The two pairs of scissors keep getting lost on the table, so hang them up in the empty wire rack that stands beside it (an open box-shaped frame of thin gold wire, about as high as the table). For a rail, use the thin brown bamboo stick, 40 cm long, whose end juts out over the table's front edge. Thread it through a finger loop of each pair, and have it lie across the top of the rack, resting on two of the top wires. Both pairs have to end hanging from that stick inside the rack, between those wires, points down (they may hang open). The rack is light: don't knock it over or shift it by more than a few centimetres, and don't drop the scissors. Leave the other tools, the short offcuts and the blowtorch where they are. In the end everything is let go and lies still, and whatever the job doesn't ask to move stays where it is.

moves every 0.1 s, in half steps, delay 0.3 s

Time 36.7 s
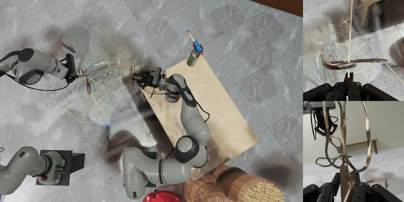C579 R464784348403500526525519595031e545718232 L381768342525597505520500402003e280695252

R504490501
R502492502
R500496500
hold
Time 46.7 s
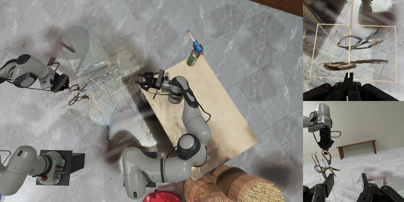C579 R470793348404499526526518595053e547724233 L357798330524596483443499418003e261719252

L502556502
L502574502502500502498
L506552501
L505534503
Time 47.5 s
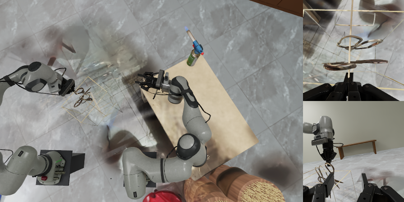C579 R470793348404500526526518595053e547724233 L357817330523596484443500418003e260726255

L503516503
L505516503
L504518501
L504518501
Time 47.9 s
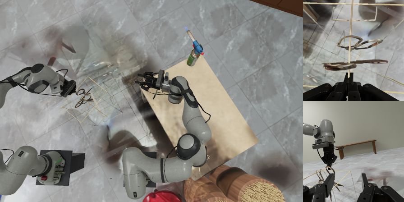C579 R470793348404500526526518595053e547724233 L357823330523596484443500418003e261728256

L504516501
L504510501
L505504503
L503500503
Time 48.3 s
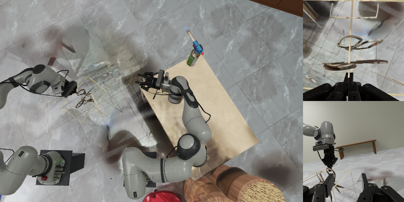C579 R470793348404500526526518595053e547724233 L357826329523596484443500418003e261729257

hold
hold
hold
hold
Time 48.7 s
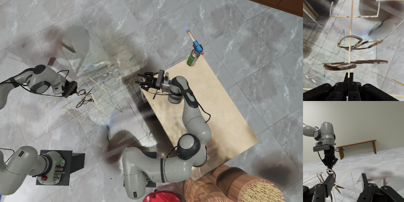C579 R470793348404500526526518595053e547724233 L357826330523596484443500418003e261729257

hold
hold
hold
L500506500
L500512500
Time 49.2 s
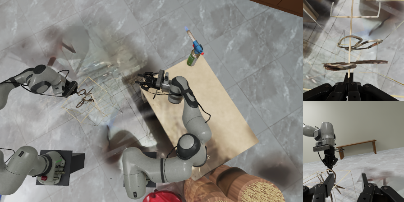C579 R470793348404500526526518595053e547724233 L358827330523596484443500418003e261730258

L498518500
L500512502
L500510502503500503498
L500512502504500507498
L500512500504500507498
L502510500
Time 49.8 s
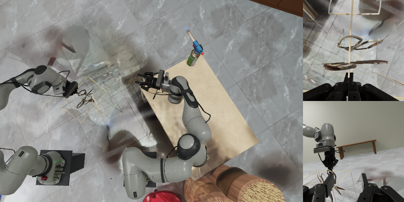C579 R470793348404500526526518595053e547724233 L357829330523596484443500418003e261731258

L498510500
L496514499
L500514500
L502514500
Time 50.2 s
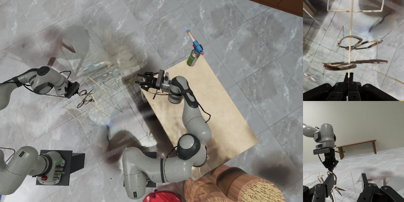C579 R470793348404500526526518595053e547724233 L358831330520597485443499418003e262730259

L502514500
L500500500
hold
hold
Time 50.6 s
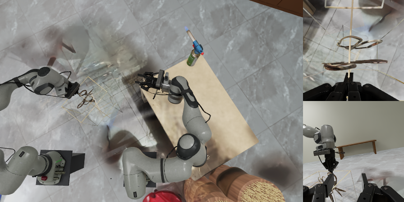C579 R470793348404500526526518595053e547724233 L357833330519597486443499418003e262731260

hold
L500500500500500500523
L500500500500500500523
L500500500500500500521
L498502498500500500511
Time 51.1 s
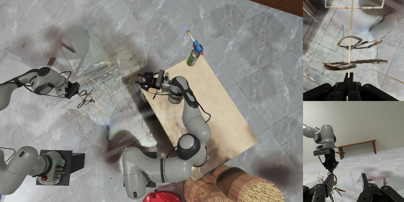C579 R470793348404500526526518595053e547724233 L358833330519597486443499418004e262731260

hold
hold
hold
hold
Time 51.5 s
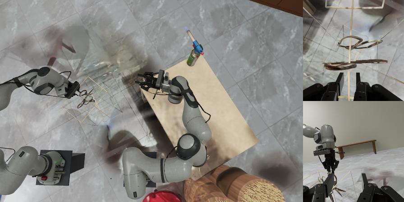C579 R470793348404500526526518595053e547724233 L357833330520597486443499418026e262730259

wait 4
L495474503500500500510
L490450508500500500510
L480410512500500502508
L476394513
L476386513
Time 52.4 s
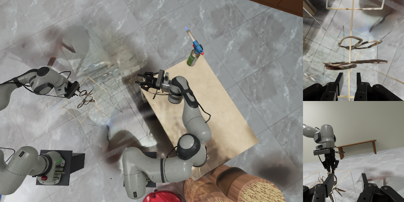C579 R470793348404500526526518595053e547724233 L357830331520597486443500418032e262729259

L474390514
L485436507
L496482501
L505510497
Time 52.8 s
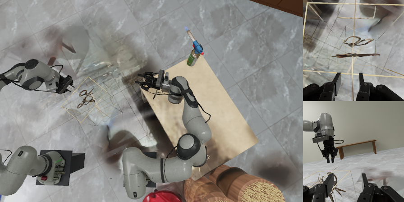C579 R470793348404500526526518595053e547724233 L352806334520597487443500418036e261721254

L504506501
L499498504
hold
hold
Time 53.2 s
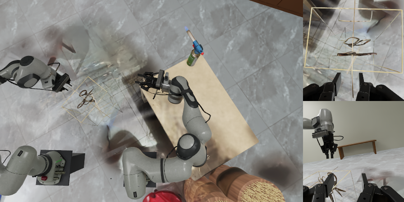C579 R470793348404500526526518595053e547724233 L352804334520597486443500418036e261719253

hold
hold
hold
hold
hold
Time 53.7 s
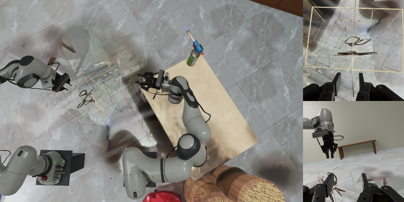C579 R470793348404500526526518595053e547724233 L352804334519597486443500418036e261719253

hold
hold
hold
hold
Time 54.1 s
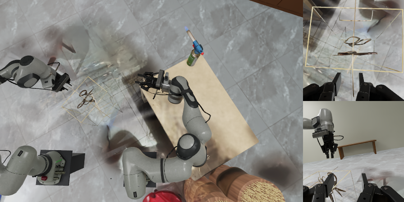C579 R470793348404500526526518595053e547724233 L352804334519597486443500418036e261719253

hold
hold
hold
hold
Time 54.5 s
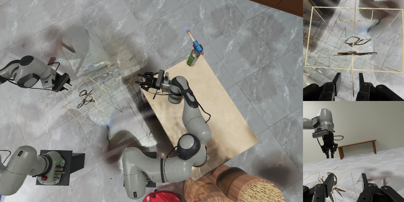C579 R470793348404500526526518595053e547724233 L352804334519597486443500418036e261719253

hold
hold
hold
hold
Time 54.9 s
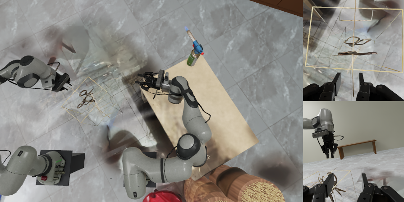C579 R470793348404500526526518595053e547724233 L352804334519597486443500418036e261719253

done
